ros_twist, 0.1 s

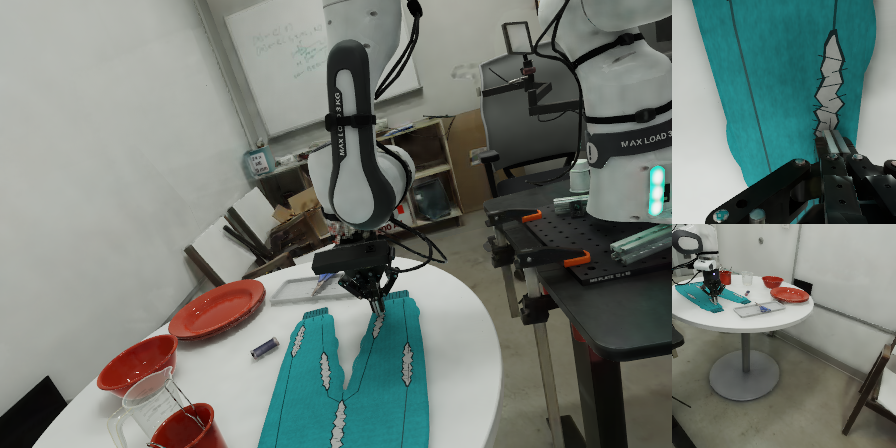R 470 -3 25, 0 0 -100, 98 -18 0, 1. Camera 346 679 439, 21 -93 -30, -95 -11 -30

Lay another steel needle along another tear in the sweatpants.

twist: {linear: {x: 0.000, y: 0.000, z: 0.000}, angular: {x: 0.00, y: 0.00, z: 0.00}}
gripper: {position: 0.000}
